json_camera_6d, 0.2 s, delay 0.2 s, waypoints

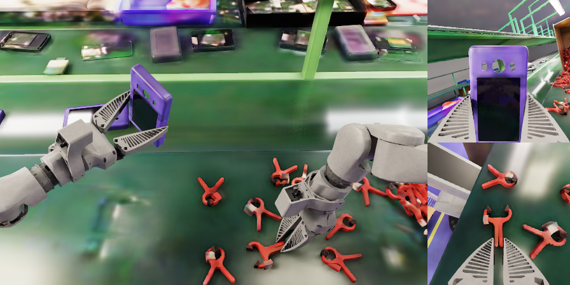R 166 237 849, -29 71 64, -32 -71 63, 17. L -153 -68 817, 69 -54 48, 69 69 -23, 110. Camera 813, 0 -67 -75
{"right": {"position": [0.166, 0.237, 0.849], "rotation": [-0.902, 0.018, -0.431, -0.316, -0.707, 0.632], "gripper": 0.017}, "left": {"position": [-0.153, -0.068, 0.817], "rotation": [0.210, -0.487, -0.848, 0.689, 0.689, -0.225], "gripper": 0.110}}

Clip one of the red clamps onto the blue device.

{"right": {"position": [0.166, 0.231, 0.848], "rotation": [-0.905, 0.012, -0.424, -0.307, -0.708, 0.636], "gripper": 0.000}, "left": {"position": [-0.152, -0.069, 0.815], "rotation": [0.205, -0.486, -0.850, 0.689, 0.688, -0.227], "gripper": 0.070}}
